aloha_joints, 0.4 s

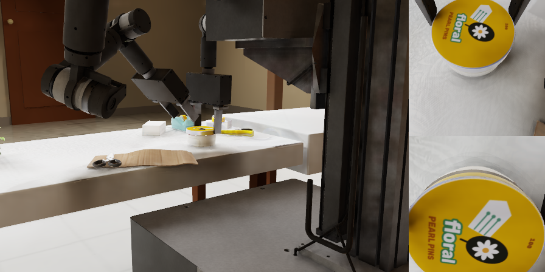R joints 153 -109 19 57 52 -97 -26, 385 -67 51, 3 1 -100, -100 -9 -3, 84. L joints -113 -90 143 -103 -38 77 23, 375 23 98, 5 -67 -74, -100 -8 0, 86. Camera -644 644 265, 81 -55 -19, -56 -83 0
[-1.971, -1.569, 2.504, -1.802, -0.655, 1.347, 0.400, 1.00, 2.676, -1.903, 0.334, 1.000, 0.914, -1.691, -0.453, 0.98]

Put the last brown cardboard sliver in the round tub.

[-1.971, -1.569, 2.504, -1.802, -0.655, 1.347, 0.400, 1.00, 2.667, -1.900, 0.328, 1.001, 0.908, -1.682, -0.450, 0.85]
